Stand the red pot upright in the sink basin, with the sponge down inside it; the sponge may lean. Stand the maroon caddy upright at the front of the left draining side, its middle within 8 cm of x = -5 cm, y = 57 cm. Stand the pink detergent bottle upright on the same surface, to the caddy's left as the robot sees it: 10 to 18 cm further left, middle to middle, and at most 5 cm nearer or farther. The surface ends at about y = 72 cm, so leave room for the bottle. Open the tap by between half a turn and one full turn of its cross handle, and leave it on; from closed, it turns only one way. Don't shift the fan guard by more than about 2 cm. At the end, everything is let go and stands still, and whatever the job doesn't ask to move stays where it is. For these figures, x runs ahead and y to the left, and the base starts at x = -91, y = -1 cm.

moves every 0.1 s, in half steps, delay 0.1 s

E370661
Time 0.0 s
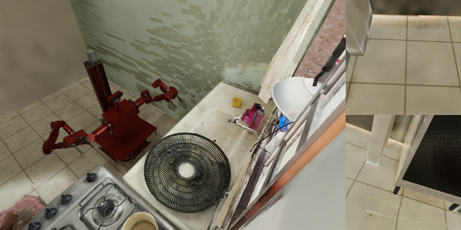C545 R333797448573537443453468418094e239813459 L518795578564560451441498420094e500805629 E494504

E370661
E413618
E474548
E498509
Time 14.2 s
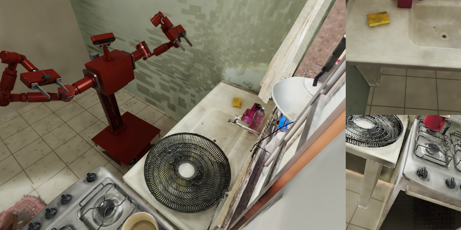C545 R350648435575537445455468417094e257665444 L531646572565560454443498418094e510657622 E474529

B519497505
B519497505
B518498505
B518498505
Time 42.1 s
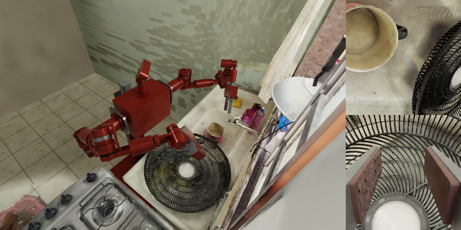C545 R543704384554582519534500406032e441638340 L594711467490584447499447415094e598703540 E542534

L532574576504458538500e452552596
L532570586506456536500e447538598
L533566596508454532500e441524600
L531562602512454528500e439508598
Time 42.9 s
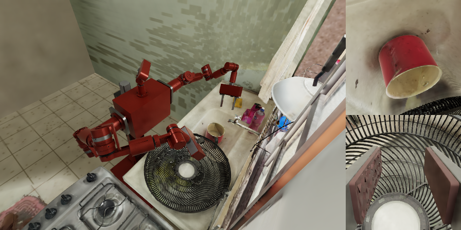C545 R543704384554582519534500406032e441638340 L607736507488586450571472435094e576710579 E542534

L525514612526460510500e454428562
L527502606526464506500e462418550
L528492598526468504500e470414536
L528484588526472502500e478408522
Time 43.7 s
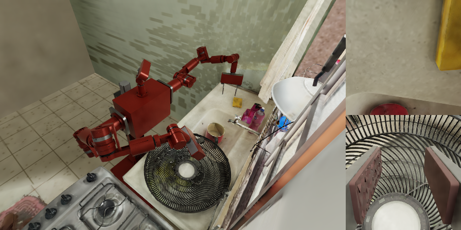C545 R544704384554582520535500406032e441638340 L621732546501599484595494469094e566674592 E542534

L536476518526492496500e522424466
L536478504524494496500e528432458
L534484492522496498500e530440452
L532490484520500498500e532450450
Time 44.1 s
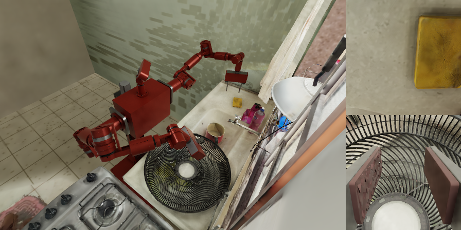C545 R543704384554582520535500406032e441638340 L627727547505600500596495473094e570661585 E542534

L530498476518502498500e532460448
L528502470516502498500e532468448
L524508468514504500500e532476450
L520512468512504500500e530482452
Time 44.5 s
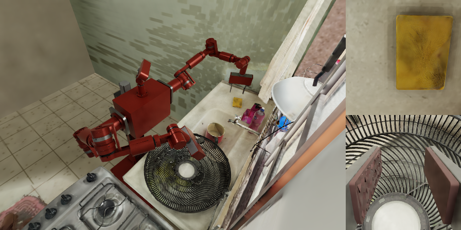C545 R543704384554582520535500406032e441638340 L634727541506599513596498471094e577652573 E542534

L516514468510504500500e526488458
L512514470508504500500e524492462
L510514474506504500500e520496468
L508514478504502502500e516498474
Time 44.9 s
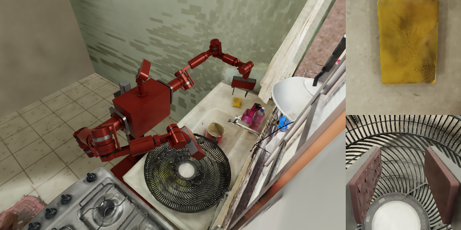C545 R543704384554582520535500406032e441638340 L637729535507598518595499468094e582650566 E542534

L504510484504502502500e512500480
L502506490e506500490
L500504496e502500498
hold
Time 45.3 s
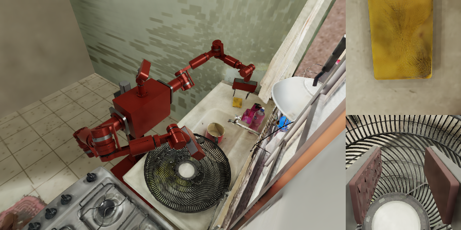C545 R543704384554582520535500406032e441638340 L638731532507598520594500467094e584650562 E542534

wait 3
L498518496
L496536490500496500500
L494548490
L494552492
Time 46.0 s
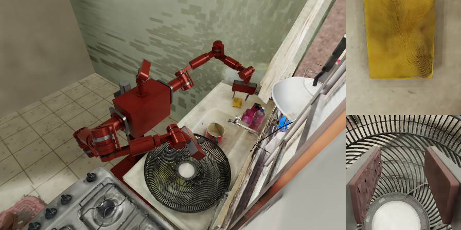C545 R543704384554582520535500406032e441638340 L638735531507598520595500468094e585651561 E542534

L496550494500498500500
L496546496
L498538500
L500530502
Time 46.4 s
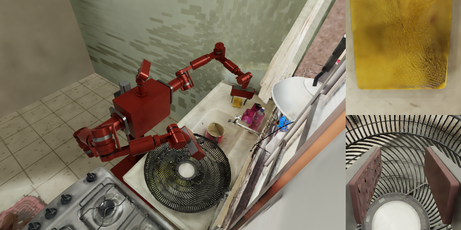C545 R543704384554582520535500406032e441638340 L637745529507598520595500469094e586653560 E542534

L500516500
L500506500
hold
hold
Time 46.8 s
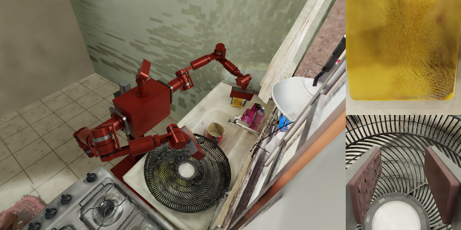C545 R543704384554582520535500406032e441638340 L637748529506598520595500469094e587654560 E542534

hold
L500500500500500500460
L500500500500500500460
L500500500500500500460
L500500500500500500460
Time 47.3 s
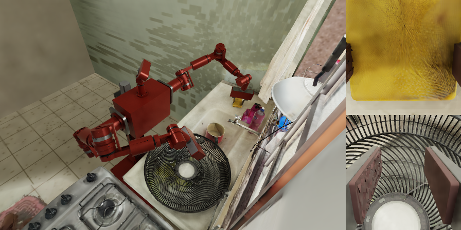C545 R543704384554582520535500406032e441638340 L637748529506598520595500469063e587654560 E542534

L500500500500500500460
L500500500500500500460
L500488500
L498474500
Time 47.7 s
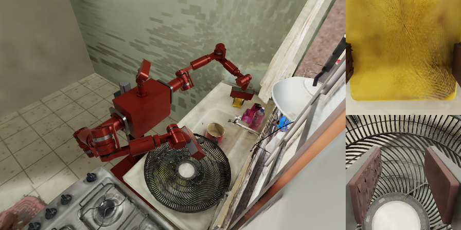C545 R543704384554582520535500406032e441638340 L637748530506598520595500470063e587654560 E542534

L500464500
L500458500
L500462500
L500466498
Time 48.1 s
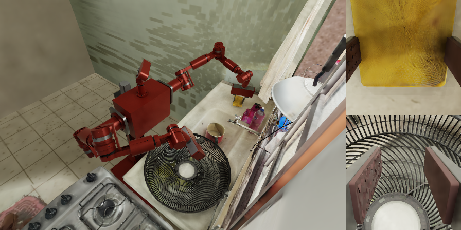C545 R543704384554582520535500406032e441638340 L637741530506598520595500470054e586652561 E542534

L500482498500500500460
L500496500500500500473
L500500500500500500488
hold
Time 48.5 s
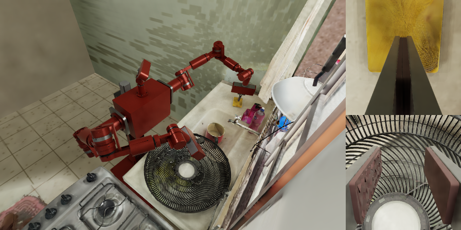C545 R543704384554582520535500406032e441638340 L637737529507598520595500470000e585651561 E542534

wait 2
L500500500500500500540
L500500500500500500540
L500500500500500500540
L500500500500500500540
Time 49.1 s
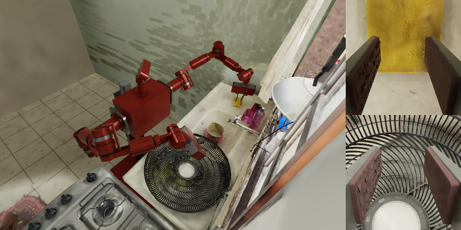C545 R543704384554582520535500406032e441638340 L637737530506598520595500470041e585651561 E542534

L500502500500500500540
L500502500500500500528
L500500500500500500510
hold
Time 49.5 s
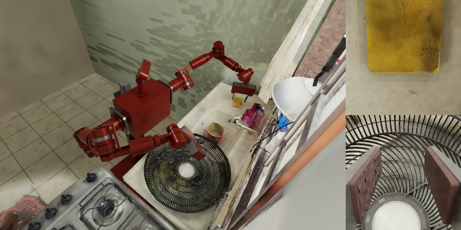C545 R543704384554582520535500406032e441638340 L637737530506598520595500470094e585651561 E542534

hold
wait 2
L504488508
L508476518500502500500
L508472520500504500500
